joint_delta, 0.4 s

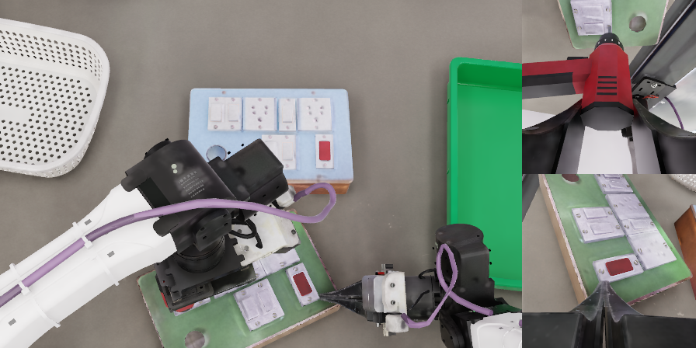R joints 12 81 14 25 -72 -59, 198 -108 62, 3 98 -20, 96 3 29, 0. L joints -52 102 102 -91 0 15, 183 90 198, -2 2 -100, -92 -39 1, 44. Camera -4 0 962, 39 -1 -92, 1 -100 2

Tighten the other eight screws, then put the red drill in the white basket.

R493505490461534501500 L493394459520496587456
